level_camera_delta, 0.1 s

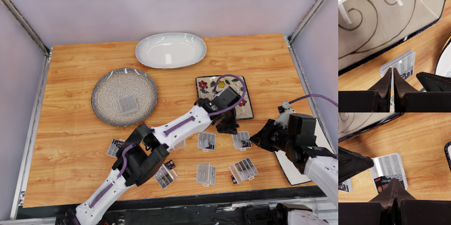R 312 751 230, -24 78 58, 89 41 -18, 0. L 254 770 266, 60 79 13, 80 -60 -1, 0. Camera 795, 0 91 40, 100 0 0

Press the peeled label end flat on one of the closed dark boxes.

R500500500500500500501 L504514497498501498500
